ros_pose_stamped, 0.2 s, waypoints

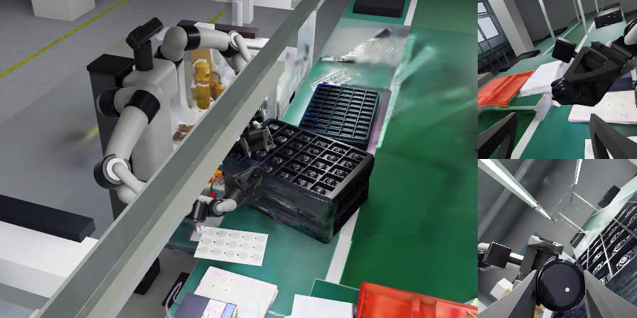R 396 -76 280, 31 91 29, 60 5 -80, 38. L 373 13 303, 35 -94 0, -88 -33 -35, 59. Camera 836 -1455 1327, -28 78 -56, 94 34 0
right_pose: {position: {x: 0.3956, y: -0.0765, z: 0.2802}, orientation: {x: -0.590, y: -0.076, z: -0.355, w: 0.721}}
right_gripper: {position: 0.0381}
left_pose: {position: {x: 0.3725, y: 0.0134, z: 0.3032}, orientation: {x: 0.501, y: -0.499, z: 0.643, w: 0.294}}
left_gripper: {position: 0.0589}

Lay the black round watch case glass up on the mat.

right_pose: {position: {x: 0.4006, y: -0.0858, z: 0.2511}, orientation: {x: -0.634, y: -0.095, z: -0.361, w: 0.677}}
right_gripper: {position: 0.0327}
left_pose: {position: {x: 0.3637, y: 0.0217, z: 0.3038}, orientation: {x: 0.501, y: -0.502, z: 0.637, w: 0.302}}
left_gripper: {position: 0.0598}
